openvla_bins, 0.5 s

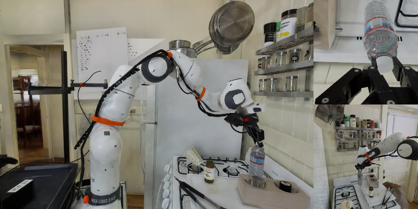R 516 197 781, 38 92 5, 7 -9 99, 28. Camera 522, 3 -99 -10

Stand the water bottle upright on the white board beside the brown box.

129 131 104 128 128 128 0
